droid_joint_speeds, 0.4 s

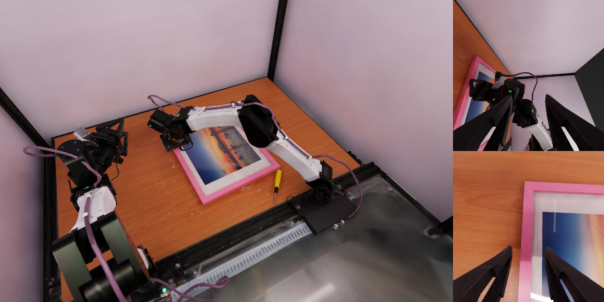R joints 47 144 122 -43 24 37, 449 72 50, 57 1 -82, 6 -100 3, 46. L joints 7 65 31 34 46 -84, 348 226 283, 78 -63 0, -6 -8 100, 48. Camera -250 178 782, 59 -29 -76, -44 -90 0

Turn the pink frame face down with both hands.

[0.00, 0.02, -0.06, 0.08, 0.00, 0.00, 0.47, 0.00, 0.00, 0.00, 0.00, 0.00, 0.00, 0.46]
